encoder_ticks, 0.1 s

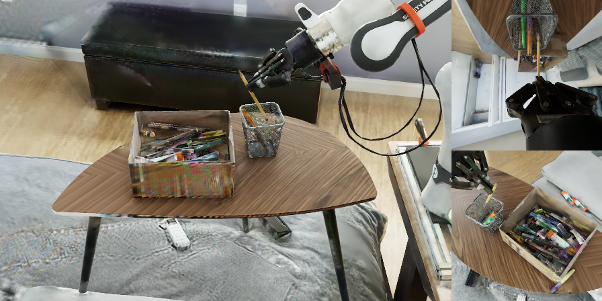R joints 20 -31 -14 -158 34 185 -40, 536 7 212, 80 14 -58, -18 98 0, 7. Camera 600 1157 960, 0 -77 -63, -100 0 1
2278,1691,1885,254,2430,4148,1594,7

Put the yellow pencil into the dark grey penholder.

2408,1708,1767,224,2429,4235,1569,0
